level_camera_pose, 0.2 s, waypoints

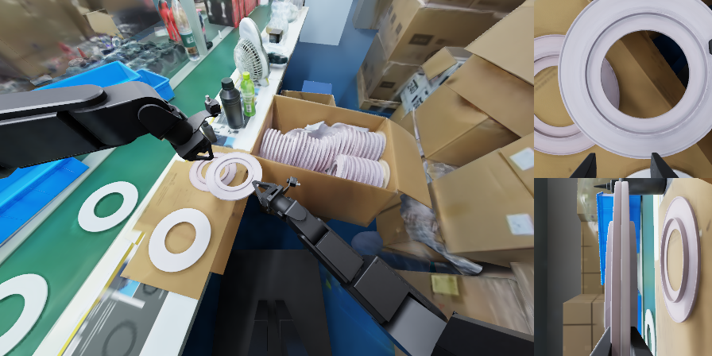R -38 448 233, -75 2 66, 1 100 -2, 8. L -165 322 264, 23 95 19, 65 0 -76, 31. Base. Camera 543, 0 87 50, 100 0 0
R490612308425502566501600498008 L459580316523595519565500424031 B500500500

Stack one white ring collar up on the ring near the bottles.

R490612308425502566501600498000 L459581318521596518565500424030
